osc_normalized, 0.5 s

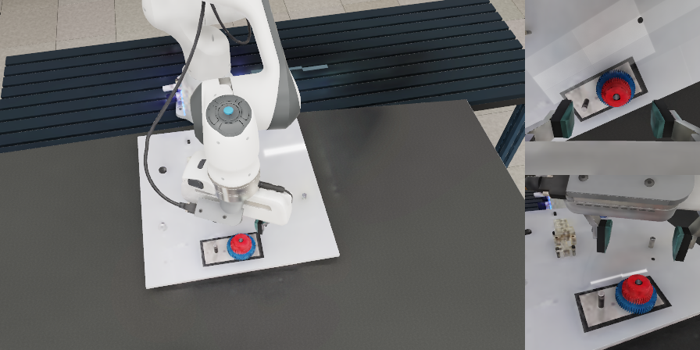R 487 -42 82, 0 0 -100, 55 84 0, 72. Camera 1055 -143 985, -59 15 -80, 27 96 -1

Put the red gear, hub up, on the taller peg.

[-0.007, 0.001, 0.022, 0.000, 0.000, 0.000, -1.00]
